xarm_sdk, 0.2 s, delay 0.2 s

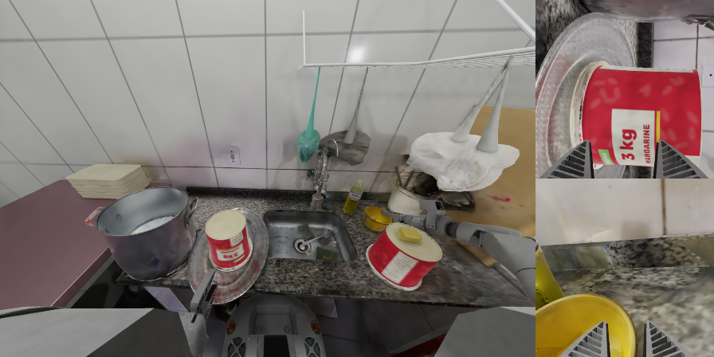R 437 -581 204, 83 19 -53, 12 -98 -17, 30. L 108 203 249, 95 -4 -30, 30 -2 95, 55. Base. Camera -110 26 774, 84 0 -54, 0 -100 -1
right.set_servo_cartesian([437.5, -580.9, 204.2, -161.7, -56.4, -8.6])
right.set_gripper_position(214)
left.set_servo_cartesian([108.0, 203.0, 248.8, 107.4, -0.1, 87.3])
left.set_gripper_position(387)
base.move(0.0, 0.0, 0.0)

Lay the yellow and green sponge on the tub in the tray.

right.set_servo_cartesian([440.9, -571.5, 263.2, -175.8, -59.7, 2.4])
right.set_gripper_position(422)
left.set_servo_cartesian([107.8, 202.9, 248.7, 107.5, -0.1, 87.3])
left.set_gripper_position(398)
